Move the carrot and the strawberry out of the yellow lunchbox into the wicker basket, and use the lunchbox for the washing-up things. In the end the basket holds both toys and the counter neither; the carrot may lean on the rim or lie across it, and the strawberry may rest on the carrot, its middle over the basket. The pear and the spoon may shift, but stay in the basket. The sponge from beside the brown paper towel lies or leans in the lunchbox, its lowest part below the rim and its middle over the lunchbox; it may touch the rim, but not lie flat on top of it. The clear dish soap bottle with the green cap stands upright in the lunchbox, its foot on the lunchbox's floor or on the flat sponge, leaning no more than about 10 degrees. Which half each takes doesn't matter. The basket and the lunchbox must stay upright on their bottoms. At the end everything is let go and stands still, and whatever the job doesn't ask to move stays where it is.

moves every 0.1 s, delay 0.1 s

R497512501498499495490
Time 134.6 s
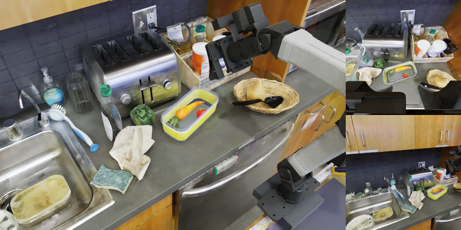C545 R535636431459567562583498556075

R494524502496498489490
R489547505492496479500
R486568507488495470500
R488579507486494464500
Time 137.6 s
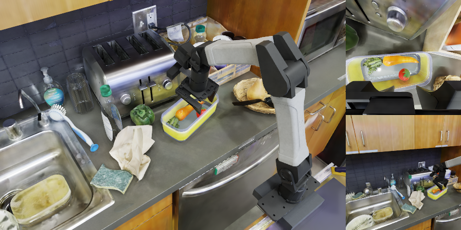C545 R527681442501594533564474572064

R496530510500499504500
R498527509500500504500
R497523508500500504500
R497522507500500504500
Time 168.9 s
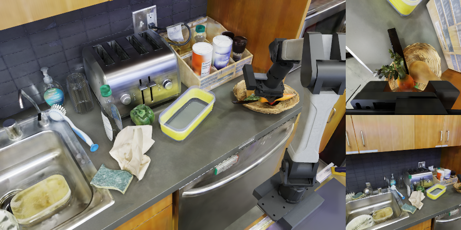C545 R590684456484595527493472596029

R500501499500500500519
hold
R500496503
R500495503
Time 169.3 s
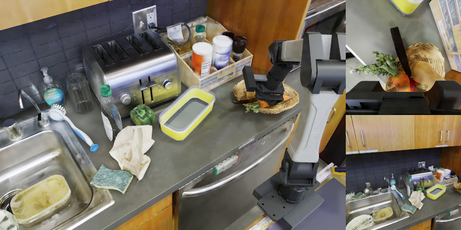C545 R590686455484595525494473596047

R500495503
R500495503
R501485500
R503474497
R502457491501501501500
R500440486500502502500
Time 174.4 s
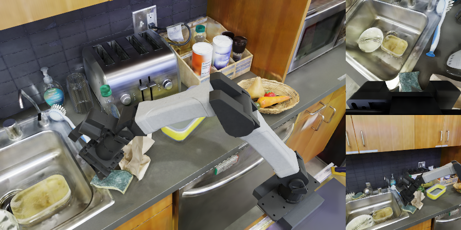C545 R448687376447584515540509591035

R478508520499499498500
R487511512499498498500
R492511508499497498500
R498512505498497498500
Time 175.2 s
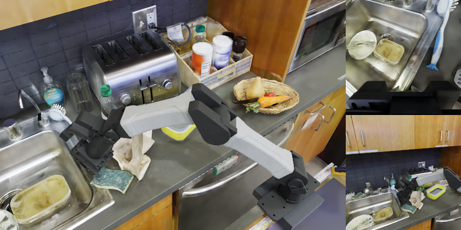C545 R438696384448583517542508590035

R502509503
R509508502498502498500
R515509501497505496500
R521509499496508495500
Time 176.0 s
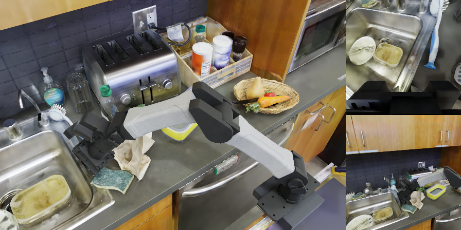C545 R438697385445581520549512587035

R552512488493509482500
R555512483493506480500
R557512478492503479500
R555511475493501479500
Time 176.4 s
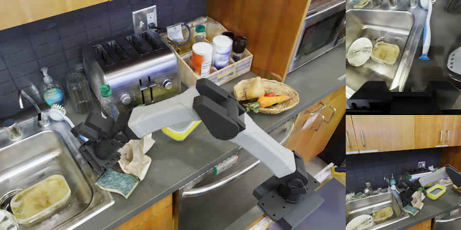C545 R443697384449583522557514581035

R555510472493499480500
R554508472494498481500
R552506471494498483500
R549505473494498484500
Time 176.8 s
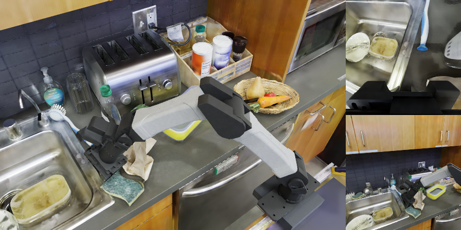C545 R449697380453586521559512580035

R546504475494498485500
R540503480495498486500
R535503484495498487500
R532503486495498488500
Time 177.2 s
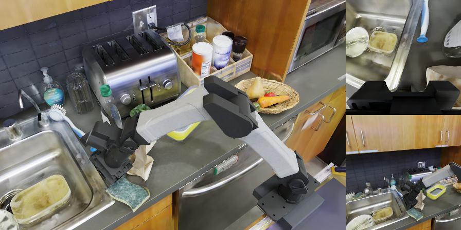C545 R454697376456587521559511580035

R531503487495498488500
R530503487495498488500
R530503487495498488500
R530503487495498488500
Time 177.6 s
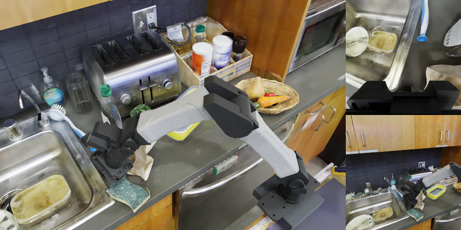C545 R454697376456588521560511580035

R529503488495498489500
R525503491496498490500
R521503493497498491500
R519502494497499492500
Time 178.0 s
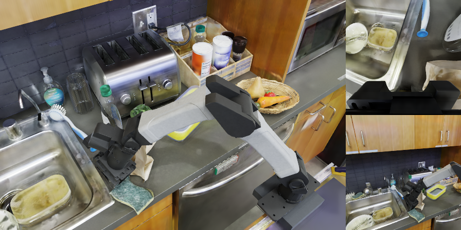C545 R457697374459589519559511580035

R519502494497499492500
R518503495498499492500
R515502497499499493500
R511502499499499495500
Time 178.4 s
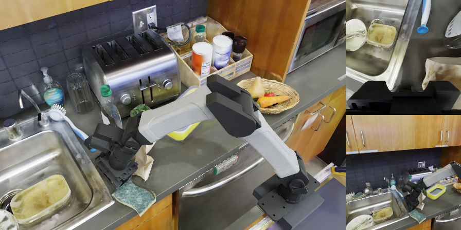C545 R459697373462591517559510580035

R507502500500500497500
R505501501
R503501501
R502501501
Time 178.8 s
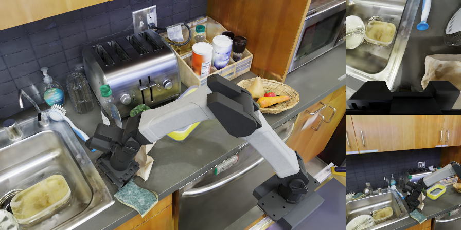C545 R460697372463592516559510580035

R501501502
R501501502
R498499502501500498523
R496496503501500497523
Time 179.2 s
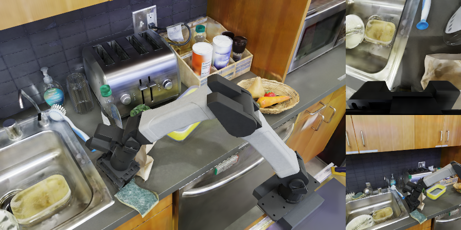C545 R461697372464592515559510580040

R492487504500501499513
R481478508501503504500
R465463507498509517500
R454451505496515528500
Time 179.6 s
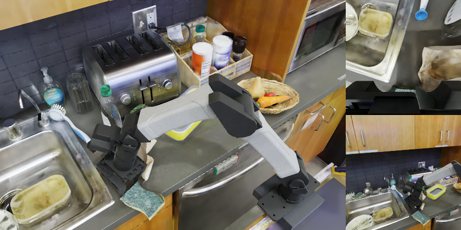C545 R465695370473596513559506580058

R457439501491525540500
R457423497488532552500
R466418493484539562500
R468418490483544569500
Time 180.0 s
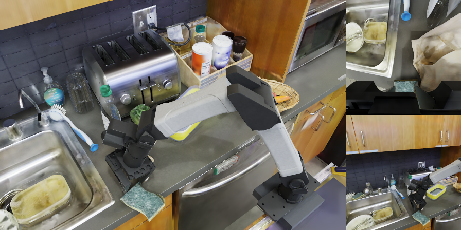C545 R471689368463592513574521564058

R481428486482546570500
R489433486481548571500
R498435485479548571500
R506433485477548571500
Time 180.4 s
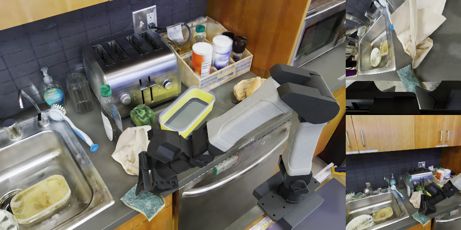C545 R483687360437575523577555533058

R502440484475542567500
R498449484473536563500
R487465491475528552500
R482485495477521541500
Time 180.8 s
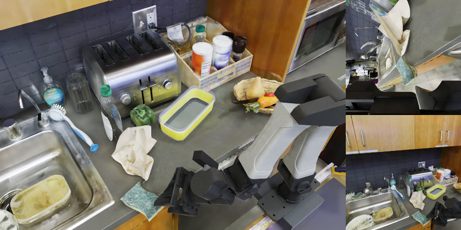C545 R494690351423554535559580507058

R482496501483516530500
R480494503487512523500
R474473501489509524500
R472463498491507524500
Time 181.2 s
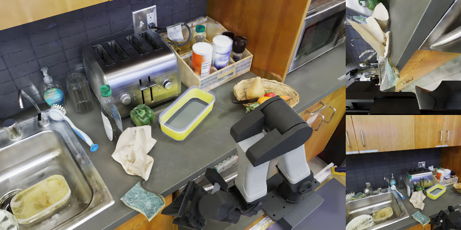C545 R498703351425552541555584495058

R472460498492505523500
R474464498493505521500
R477467499494504518500
R478469499495504517500
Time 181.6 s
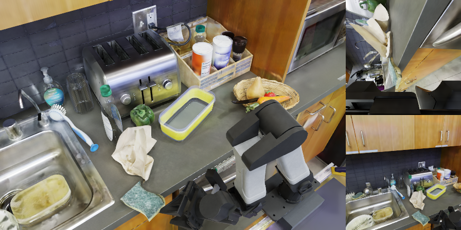C545 R496702351422548541549587492058

R479470499495504516500
R480472498495503515500
R484477498495502512500
R489482498496501509500
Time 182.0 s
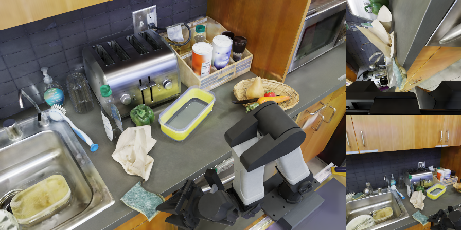C545 R493698351420543542542590489058

R494488498498500506500
R496492498499500504500
R498495499
hold
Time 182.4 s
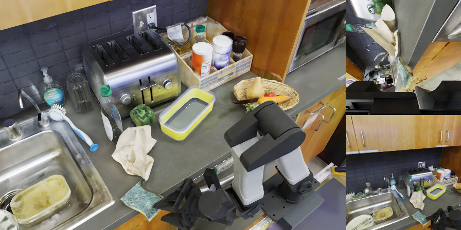C545 R491695350418538541536592486058

hold
hold
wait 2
R501508499
R501515499
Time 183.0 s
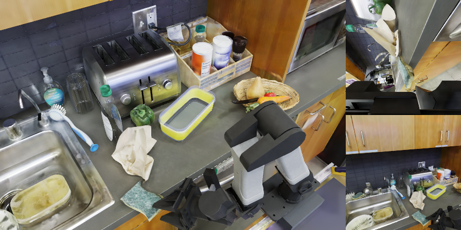C545 R491694350417538541535592486058

R497517502
R493513506
R486502507499499503500
R483497508499499503500
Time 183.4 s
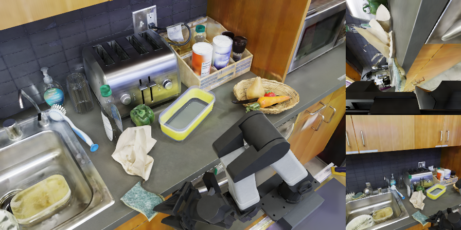C545 R491700352419539543538592487058

R483497506499497502500
R484498504499496500500
R490501500500496499500
R496503498500496498500
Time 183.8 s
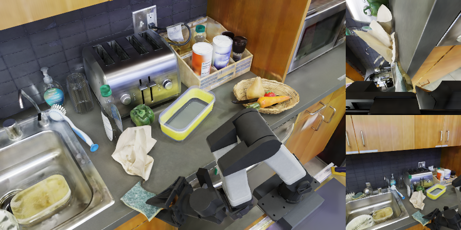C545 R485699356418537544534593485058

R500505495500496497500
R501505495500496497500
R501505496500496497500
R501505496500497498500
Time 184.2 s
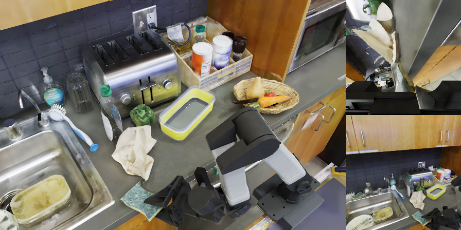C545 R485698355418537543534593485058

R501505498501497498500
R501504499
R501504500
R501502500
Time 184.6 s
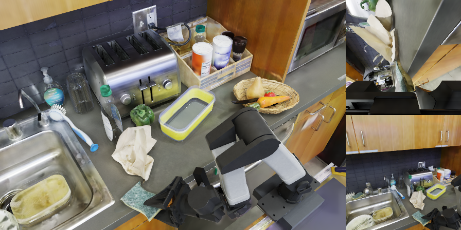C545 R484699355417538541535593486058

R501502500
hold
hold
hold
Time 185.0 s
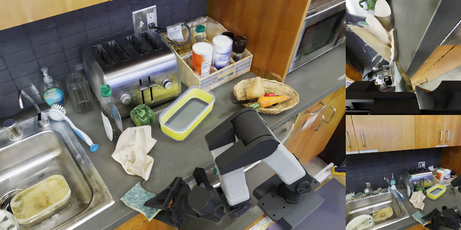C545 R485700355417539541536592487058

R500498501
R500498501
R500498501499501501460
R500498500500501500460
R500499500500501500460
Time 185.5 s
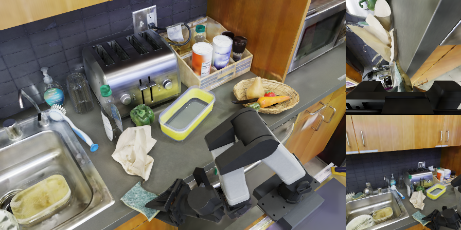C545 R485700355417538541536592487033

R501499501500501500478
R503506500500500496491
R504508500501500496492
R504508500501500496492
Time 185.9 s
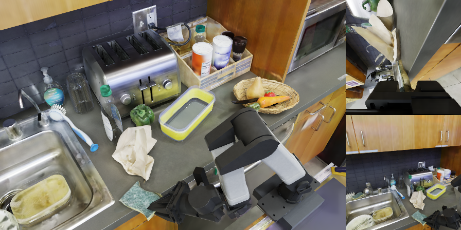C545 R484698355416535541532594485009

R502499500501500496492
R500490501501500496492
R496479501501500496492
R493472501501500497493
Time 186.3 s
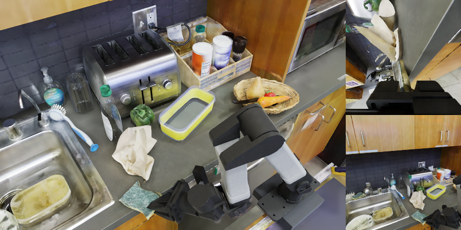C545 R483695355416536541533593485006

R492465504501500496496
R489456506
R486439509
R486431510
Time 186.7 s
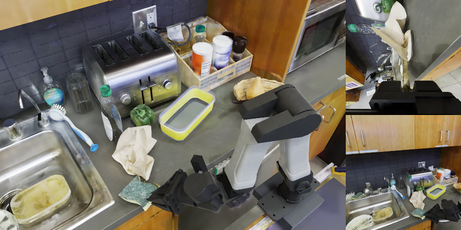C545 R482684356418539542536592486004

R495432516499498499497
R504437520499497496497
R522450529497497493497
R534459534496497491497
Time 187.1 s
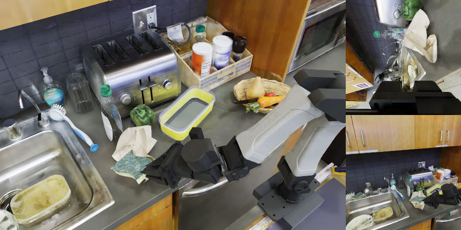C545 R480663362418537543533593483004

R546476540494496489497
R552487541493495487497
R548497545490494485497
R542501546487492484497
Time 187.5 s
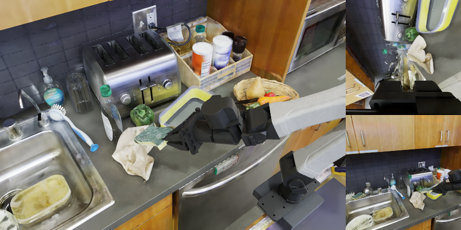C545 R493651379423546544539589476004

R528503550484491483497
R517503550482489484497
R506506551481488484497
R503508553480488484497
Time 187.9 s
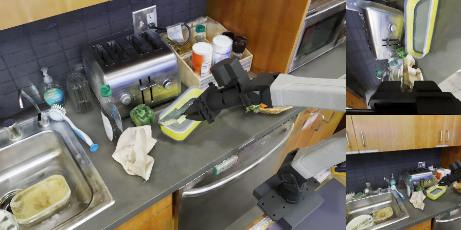C545 R507652403436567539553574460004

R502506550482489486497
R502504549485490488497
R503503536489492491497
R503502527491493493497
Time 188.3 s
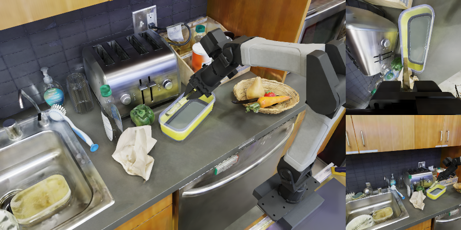C545 R509656426451585519568551447004

R501501512495494496497
R498499505498495499497
R497498502500496501497
R495497504502497503497
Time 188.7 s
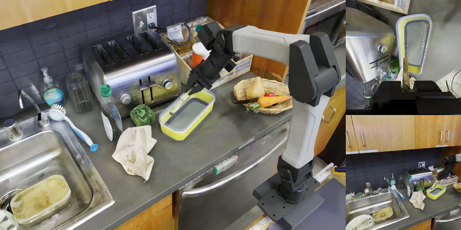C545 R510657430456589510572542445004

R492496508503498504497
R492496509504499504497
R493496510504499503497
R495497509504500503497
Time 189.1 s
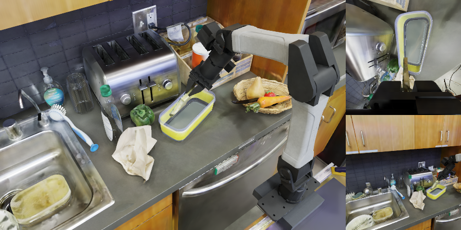C545 R510657429456589507574541446004

R495497508504500502497
R497498506503500502497
R498499504
R499499502
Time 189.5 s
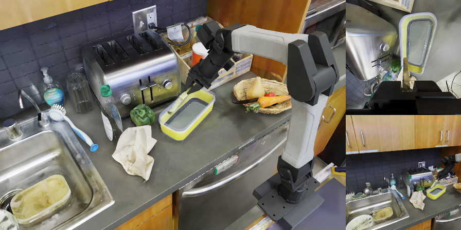C545 R509656431454588510573544448004

hold
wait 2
R501509499
R501518499
R501530499
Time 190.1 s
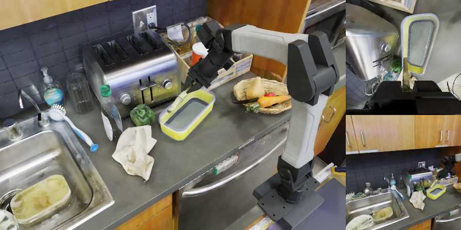C545 R509656432453587511573546449004

R503542496
R503546496497501498497
R501544498
R500537500
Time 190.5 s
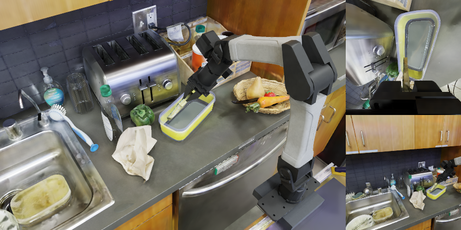C545 R509666431454588510573545448004

R499533500
R500528499
R501526498
R501520496
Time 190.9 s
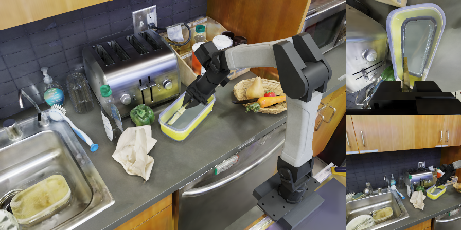C545 R508674432453588511573545449004

R502515495
R503511495
R504510494
R504510492497501498497
